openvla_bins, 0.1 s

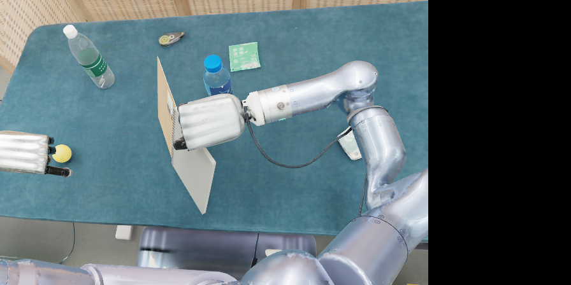R -44 -12 685, -25 35 90, -85 36 -38, 5, tips -16 104 102, -36 117 130, -33 84 76, -47 88 63, -61 83 52. L -369 60 793, 7 44 90, 99 9 -12, 81, tips 4 83 129, 19 153 144, 24 80 83, 42 84 81, 55 82 65. Camera 858, -16 -45 -88

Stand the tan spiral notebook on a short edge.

123 127 128 120 125 134 0 128 128 128 128 128 128 128 128 128 128 128 128 128 128 128 128 128 128 128 128 128 213 128 128 128 128 128 128 128 128 128 128 128 128 128 128 128
